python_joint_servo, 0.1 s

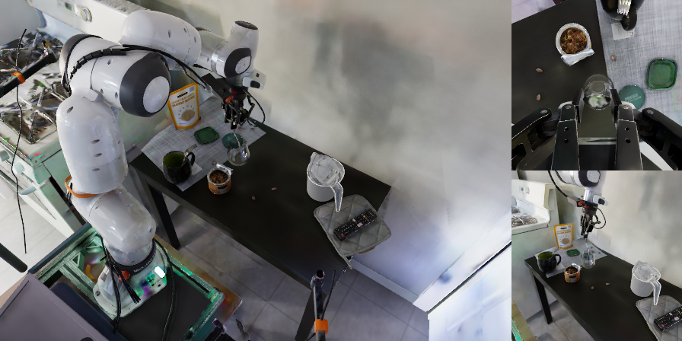R joints -5 8 10 -119 3 115 22, 512 64 228, -21 7 -98, 33 94 0, 33. Camera -161 -544 1080, 51 38 -78, 60 -80 0
arm.servo_j([-0.082, 0.142, 0.176, -2.069, 0.045, 2.009, 0.392])
arm.gripper.move(0.033)

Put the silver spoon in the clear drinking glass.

arm.servo_j([-0.076, 0.213, 0.172, -2.105, 0.034, 2.128, 0.395])
arm.gripper.move(0.000)
